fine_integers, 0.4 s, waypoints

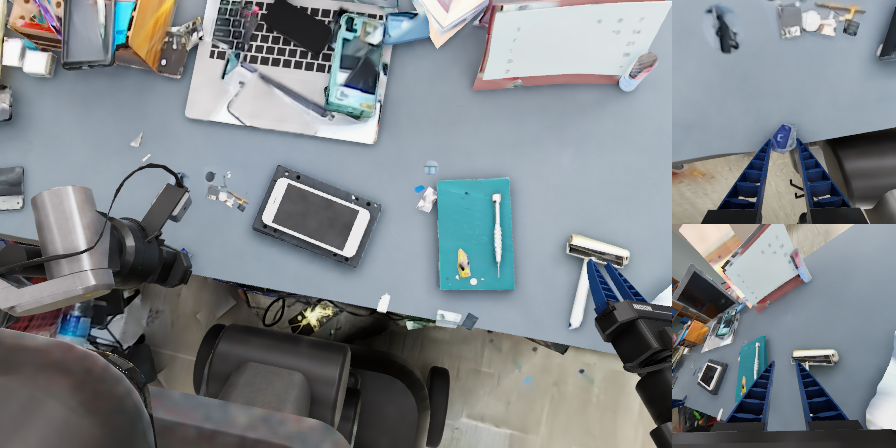R 253 -416 89, 73 38 -56, 4 -85 -53, 29. L 156 203 12, 0 1 -100, -20 -98 -1, 34. Camera 183 -169 863, 9 15 -98, 17 -98 -13
25271,-41567,8864,-23824,2479,-10570,2887,15644,20277,1238,-31184,3185,-42,3420

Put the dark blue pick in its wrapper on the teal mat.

25267,-41557,8858,-23815,2484,-10562,2964,14967,19915,1236,-31362,571,16,3014
